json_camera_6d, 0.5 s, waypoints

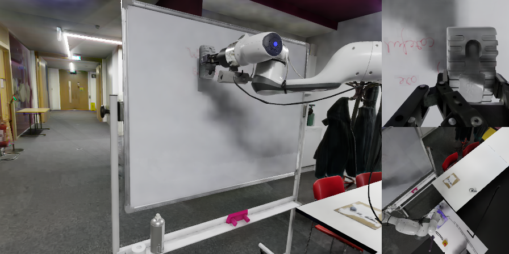R 77 -281 914, -50 -11 86, -87 5 -50, 56. Camera 659, 4 -99 -15
{"arm": {"position": [0.077, -0.281, 0.914], "rotation": [-0.013, 0.993, 0.118, -0.867, 0.047, -0.495], "gripper": 0.056}}

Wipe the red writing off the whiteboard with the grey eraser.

{"arm": {"position": [0.028, -0.294, 0.944], "rotation": [-0.019, 0.993, 0.118, -0.874, 0.041, -0.484], "gripper": 0.016}}
